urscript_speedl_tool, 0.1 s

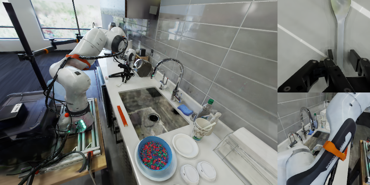R -120 620 1101, -22 93 -30, -82 0 58, 36. Camera 634, 4 57 82, 100 -7 0

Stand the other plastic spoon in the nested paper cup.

speedl(in_tool([0.005, 0.003, 0.002, 0.00, 0.00, 0.00]), a=5)
rq_move(154)
